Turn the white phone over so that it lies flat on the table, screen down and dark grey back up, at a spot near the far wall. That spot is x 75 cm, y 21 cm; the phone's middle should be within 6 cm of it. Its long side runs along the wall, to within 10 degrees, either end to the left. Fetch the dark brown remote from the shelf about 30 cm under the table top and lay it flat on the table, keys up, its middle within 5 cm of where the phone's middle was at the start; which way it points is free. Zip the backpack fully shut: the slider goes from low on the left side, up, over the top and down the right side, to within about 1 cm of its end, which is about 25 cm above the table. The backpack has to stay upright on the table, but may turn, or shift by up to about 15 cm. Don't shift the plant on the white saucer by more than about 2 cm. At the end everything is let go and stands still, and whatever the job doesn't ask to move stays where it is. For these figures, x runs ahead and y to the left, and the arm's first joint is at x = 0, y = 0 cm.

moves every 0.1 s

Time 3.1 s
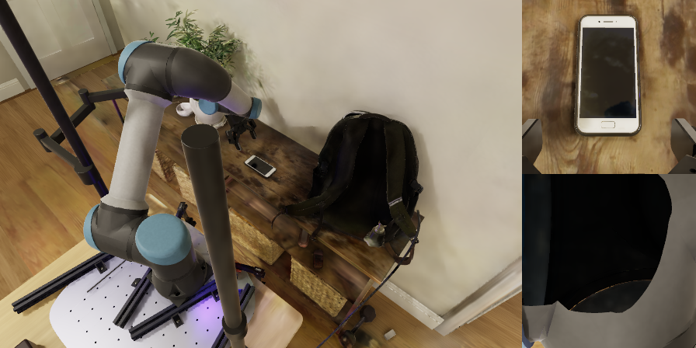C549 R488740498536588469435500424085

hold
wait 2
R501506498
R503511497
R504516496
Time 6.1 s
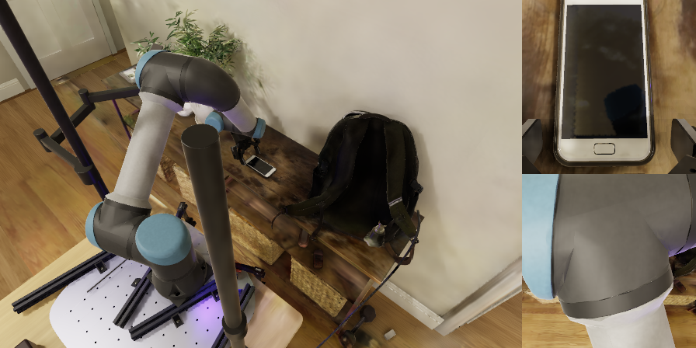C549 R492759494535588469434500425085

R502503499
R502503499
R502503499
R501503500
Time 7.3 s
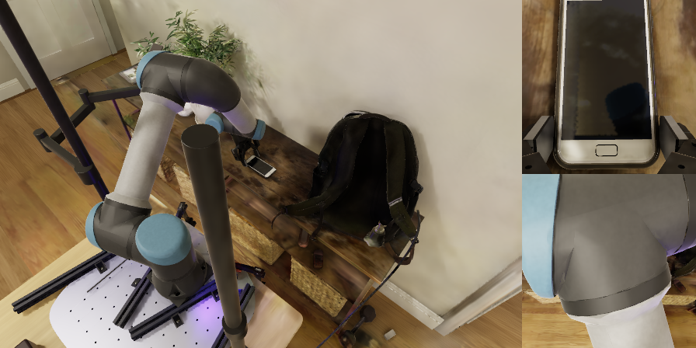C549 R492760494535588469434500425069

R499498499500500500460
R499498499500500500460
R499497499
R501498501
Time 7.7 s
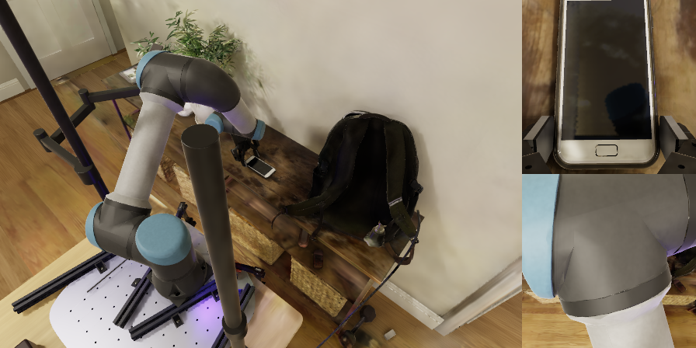C549 R492760493535588469434499425069

R500498501
R500498501
R500498501
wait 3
R502493501
R503488502501499500490
R503489502
R502489501502500500490
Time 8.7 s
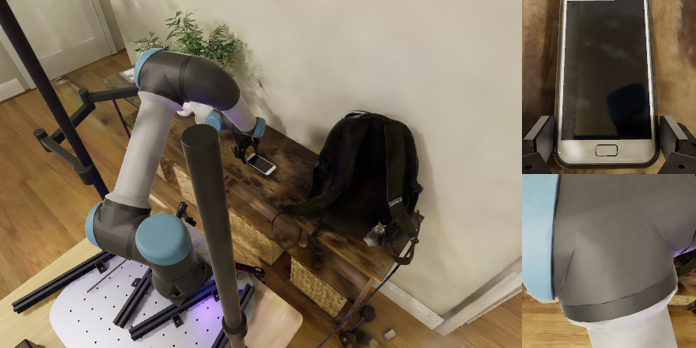C549 R493757494535589470435500424069

R501487500502501501490
R500483500503502501490
R500485500503501501490
R500486500504502500490
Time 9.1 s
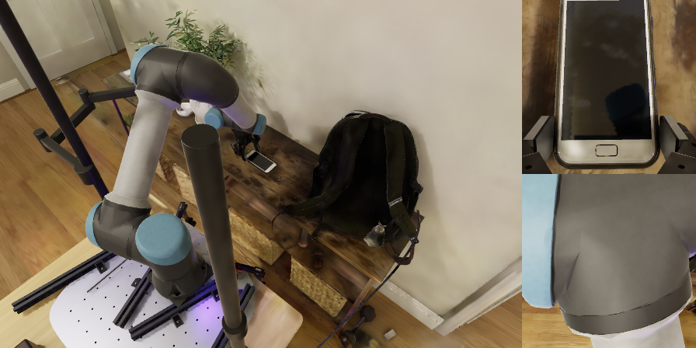C549 R493752494534590472434502425069

R500485500506503501490
R499484500507504501490
R499483499507504502490
R499484499507504501490
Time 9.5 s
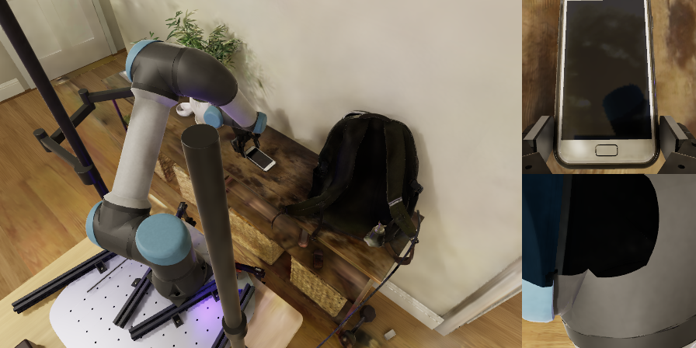C549 R492747494532592477431507428069

R500487499505503501490
R500487500506503501490
R500486501508504502490
R500483500510505502490
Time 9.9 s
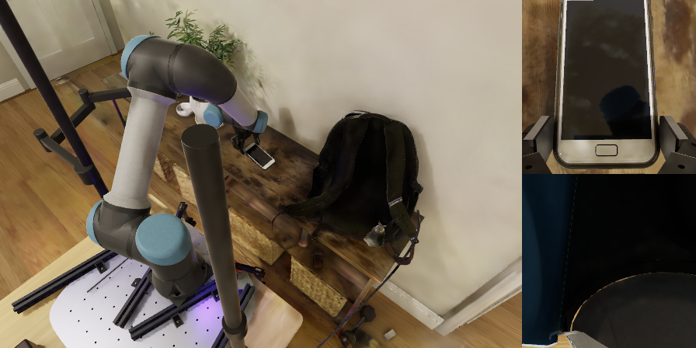C549 R492742494530594484428511432069

R500484500509505502490
R500488500506503501490
R500489501509505501490
R500487501512506502490
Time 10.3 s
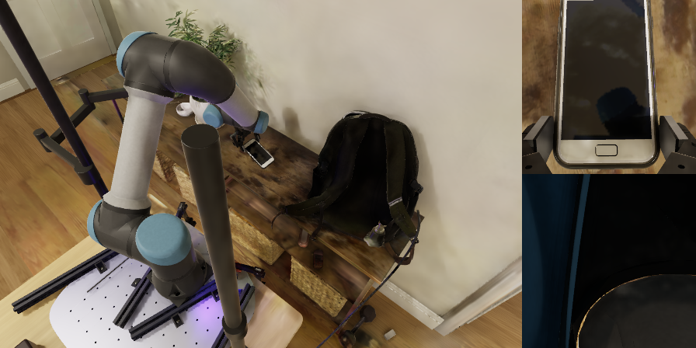C549 R492736494527596494423518438069

R500486501513507502490
R500486502514507503490
R501487503517509503490
R501487504519510504490
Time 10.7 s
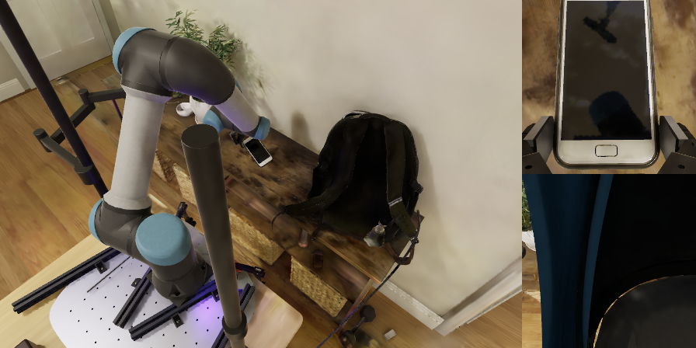C549 R492731495524597510417525450069

R501488504519510504490
R501489504519510504490
R502489504520510503490
R503490505520510503490
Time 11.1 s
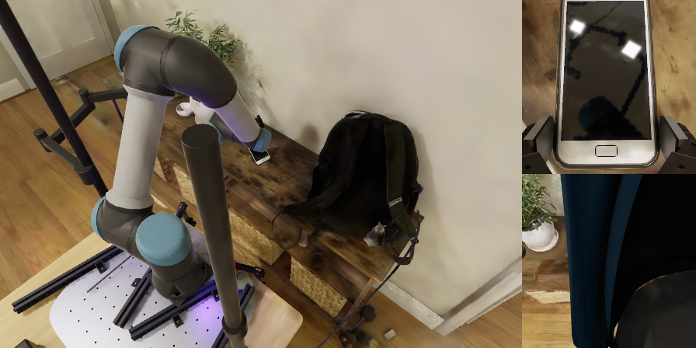C549 R492727497522593531411532468069

R503491506519510504490
R504493506519510504490
R504495507519510504490
R505498507519510504490
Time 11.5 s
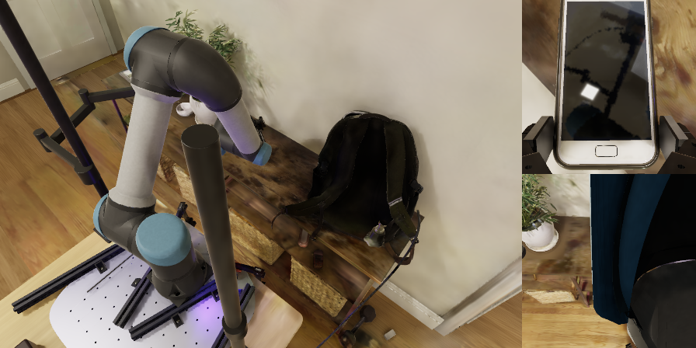C549 R494723500523583550406533488069

R505499508519510504490
R506502509518510504490
R506502509519510504490
R507504510519510505490
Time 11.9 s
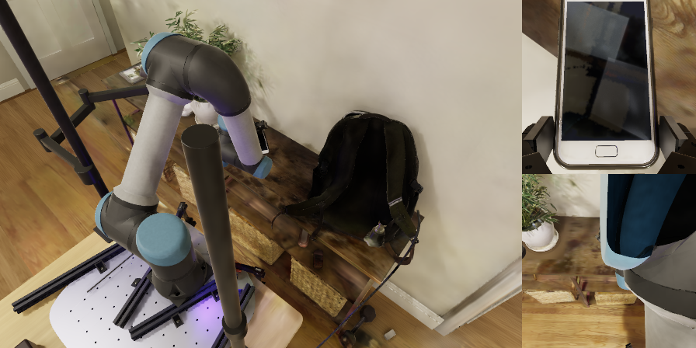C549 R496722504527570566405529508069

R507504510519510505490
R508505511518510504490
R508505511517509504490
R506505508512506502490
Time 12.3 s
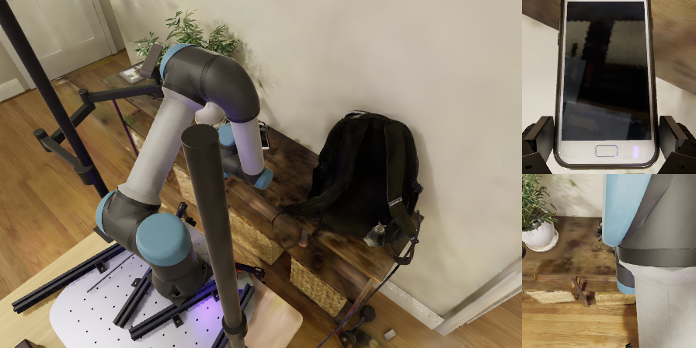C549 R499722508533555577405521525069

R505506507510505502490
R505506507510505502490
R506507508511506503490
R504506506508504502490
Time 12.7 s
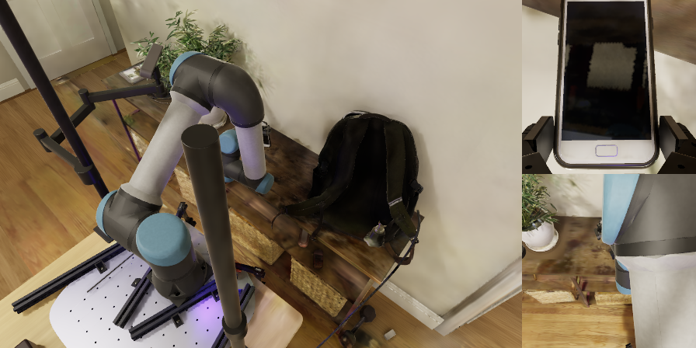C549 R501723510536546581407515533069

R503506505506504502490
R503506505506503502490
R503507506507504502490
R503507505506503501490
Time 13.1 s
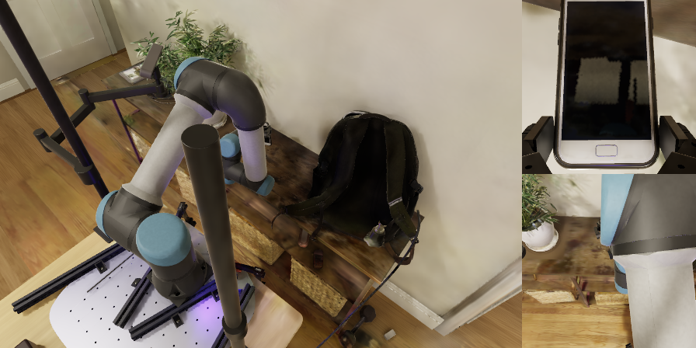C549 R502724512539540583408511538069

R503506504506503501490
R502506503505502501490
R501505503504502501490
R501505503503502501490
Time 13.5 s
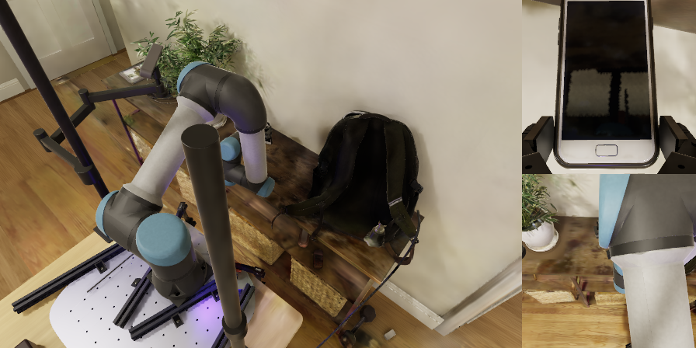C549 R503725514541535584409507541069

R502505502503502501490
R502506502503502501490
R501505502503502501490
R501505502
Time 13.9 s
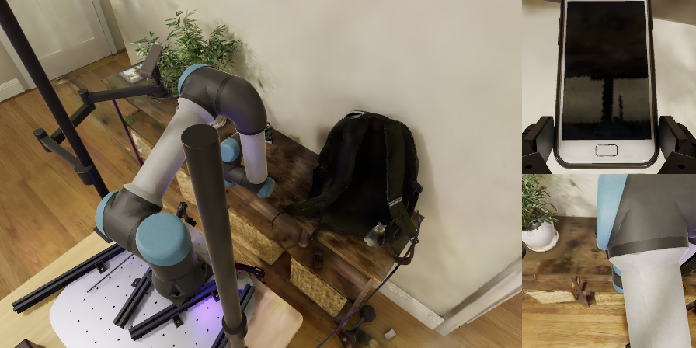C549 R504725515543532584410504544069

R500505502502501501490
R500505501502501500490
R501505501503501500490
R501505501503501500490
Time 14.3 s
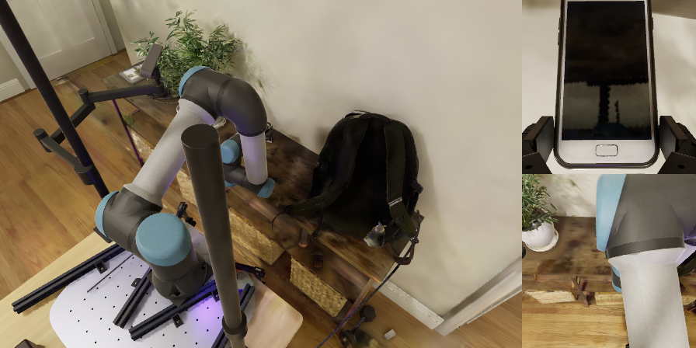C549 R505725515544529585411503545069

R501505502502501501490
R501505502502502501490
R501505502502502501490
R500505502503501501490
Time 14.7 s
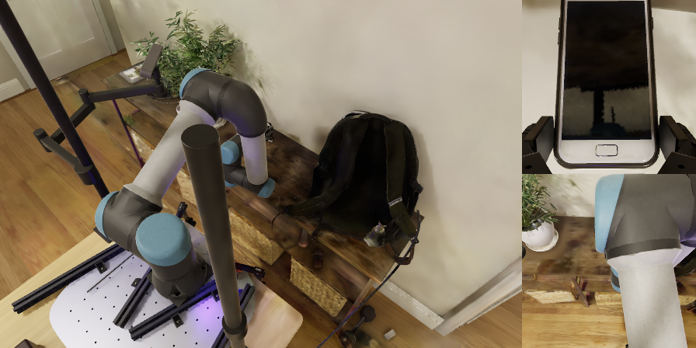C549 R505726516546527585412501547069

R500505501502501501490
R500505501
R500504500
R499504500
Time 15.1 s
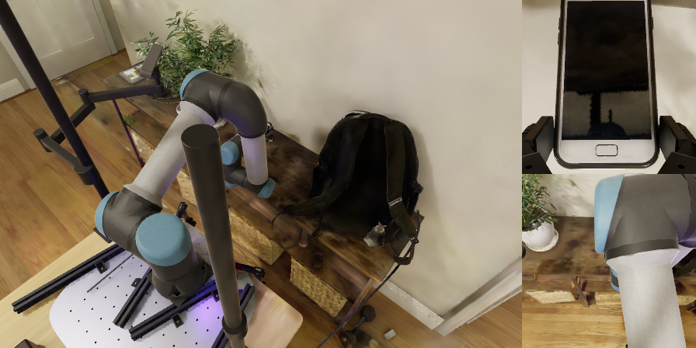C549 R506726517546526585412500548069

R499504499
R499504499
R499503499
hold
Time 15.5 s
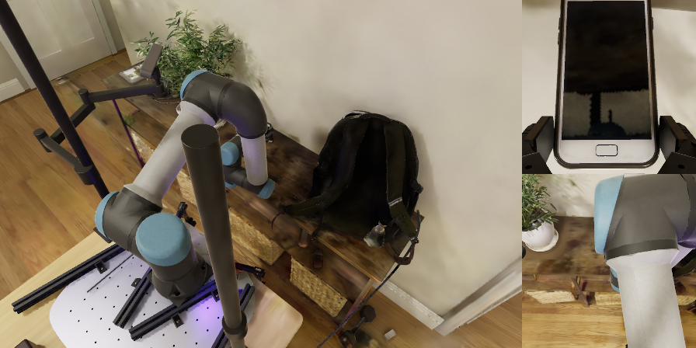C549 R505727516546526585412500548069

hold
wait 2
R500506500
R500512500
R500512501
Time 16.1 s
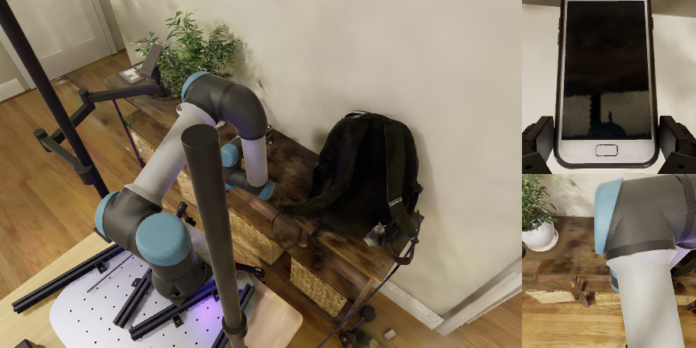C549 R505730516546526585412499548069

R500512501
R500512501
R500511500
R497506495
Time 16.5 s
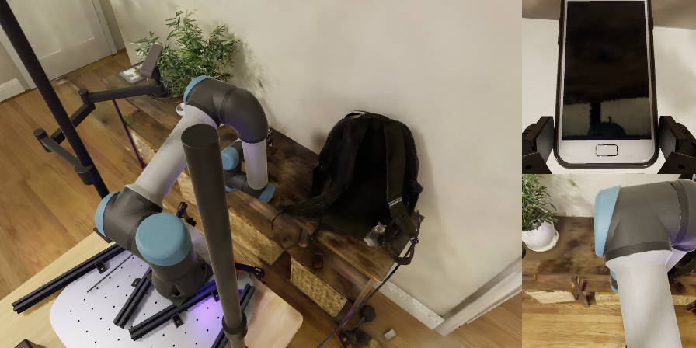C549 R505733516546526585412499548069

R495502490500499500490
R492503485500498500490
R495503490
R495503490500498500490
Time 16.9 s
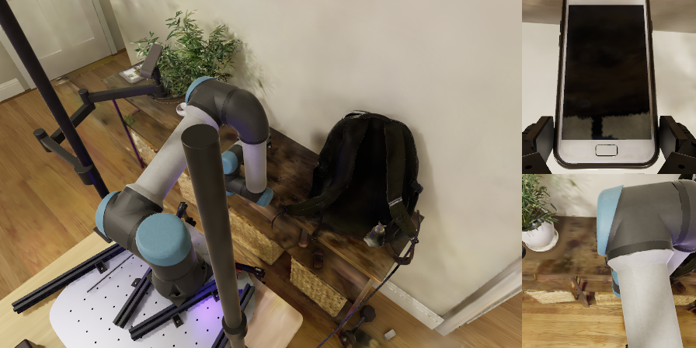C549 R503734513545525586411499546069

R495504489
R494504486499497500490
R494505485499497500490
R494505485499496500490
